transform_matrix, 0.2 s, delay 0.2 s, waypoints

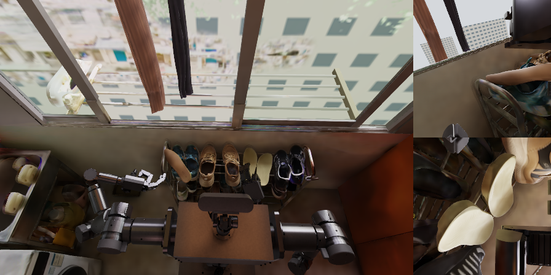R 393 -185 49, 70 -7 -71, -70 9 -71, 124, tips -60 -28 152, -103 -169 146, -78 -189 142, -5 -90 64. L 364 428 184, 92 2 -38, 3 -100 3, 129, tips -62 47 147, -95 192 126, -74 219 119, -11 105 32. Camera -141 36 1354, 54 4 -84, 4 -100 -2
right matrix: -0.120 -0.701 0.703 0.393 -0.993 0.094 -0.075 -0.185 -0.014 -0.707 -0.707 0.049; gripper: 0.124; thumb: -0.060 -0.028 0.152; index: -0.103 -0.169 0.146; middle: -0.078 -0.189 0.142; ring: -0.005 -0.090 0.064
left matrix: 0.381 0.027 0.924 0.364 0.034 -0.999 0.015 0.428 0.924 0.026 -0.382 0.184; gripper: 0.129; thumb: -0.062 0.047 0.147; index: -0.095 0.192 0.126; middle: -0.074 0.219 0.119; ring: -0.011 0.105 0.032

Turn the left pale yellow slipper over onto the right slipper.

right matrix: -0.118 -0.703 0.701 0.398 -0.993 0.089 -0.078 -0.186 -0.008 -0.705 -0.709 0.044; gripper: 0.081; thumb: -0.059 -0.050 0.146; index: -0.082 -0.138 0.145; middle: -0.057 -0.156 0.142
left matrix: 0.381 0.028 0.924 0.364 0.035 -0.999 0.016 0.428 0.924 0.026 -0.382 0.184
